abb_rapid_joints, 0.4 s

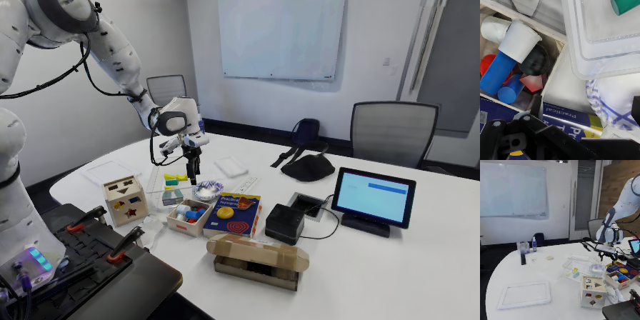R joints 21 41 -21 -119 22 153 42, 557 -22 142, -5 -5 -100, 85 51 -7, 88. Camera -60 -638 660, 75 48 -45, 52 -85 -4
MoveAbsJ [21.2,40.7,-20.7,-118.6,22.3,152.9,41.8], vmax, fine, tool0;
g_MoveTo 87.8;

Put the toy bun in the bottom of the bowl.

MoveAbsJ [16.2,38.4,-20.9,-122.0,26.3,154.4,41.6], vmax, fine, tool0;
g_MoveTo 87.7;
